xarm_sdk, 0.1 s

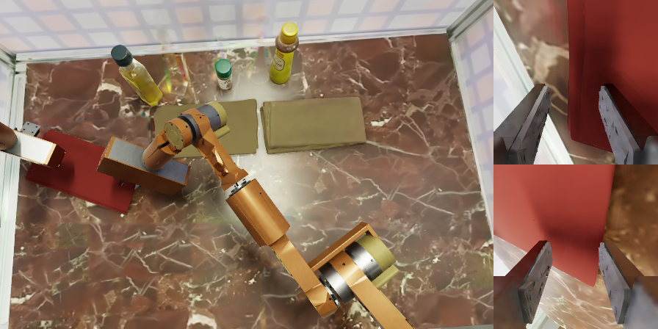R 399 161 42, -17 55 -82, -26 -82 -50, 27. L 467 389 43, 5 34 -94, -28 -90 -34, 26. Camera 317 -99 717, 18 0 -98, 0 -100 0
right.set_servo_cartesian([398.6, 161.3, 41.9, -148.3, 16.5, -7.5])
right.set_gripper_position(270)
left.set_servo_cartesian([467.4, 389.5, 42.7, -160.3, 2.9, -16.3])
left.set_gripper_position(259)

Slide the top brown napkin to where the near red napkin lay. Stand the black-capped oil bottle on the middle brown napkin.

right.set_servo_cartesian([400.4, 153.6, 56.7, -148.7, 16.1, -8.5])
right.set_gripper_position(263)
left.set_servo_cartesian([470.2, 383.6, 59.0, -160.1, 2.2, -16.4])
left.set_gripper_position(260)
